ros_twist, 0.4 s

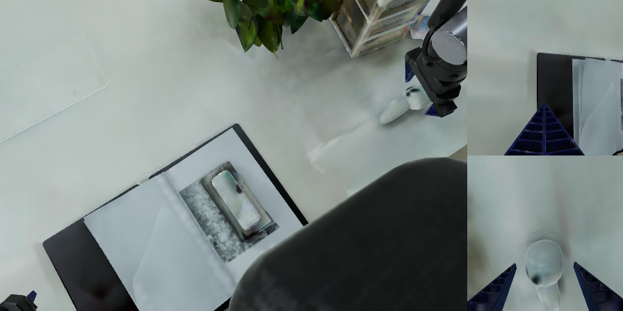R 255 -524 43, -3 -17 -98, -99 17 1, 84. L 320 346 111, 43 -29 -86, 3 -94 34, 0. Camera 151 29 896, 24 -15 -96, -54 -84 0

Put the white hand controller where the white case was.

right_twist: {linear: {x: 0.000, y: -0.004, z: -0.024}, angular: {x: 0.00, y: 0.00, z: 0.00}}
right_gripper: {position: 0.085}
left_twist: {linear: {x: 0.000, y: 0.000, z: 0.000}, angular: {x: 0.00, y: 0.00, z: 0.00}}
left_gripper: {position: 0.000}
